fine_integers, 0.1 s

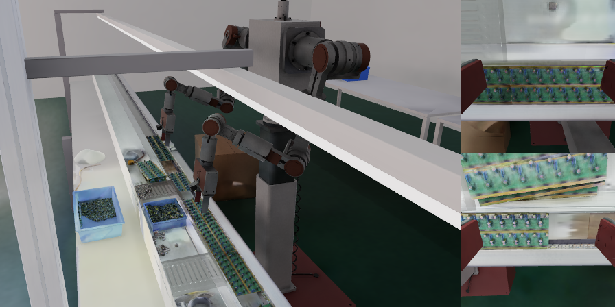R 378 -537 188, 16 0 -99, -3 -100 -1, 84. L 415 198 174, 15 -1 -99, -3 -100 1, 84. Base. Camera 824 1546 886, -34 -87 -34, -93 36 0
37792,-53721,18811,-31253,501,-2534,8400,41475,19817,17363,31242,-488,2350,8400,0,0,0

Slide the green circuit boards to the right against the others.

37800,-53704,18825,-31251,504,-2537,8400,41476,19823,17368,31229,-488,2335,8400,976,100,0
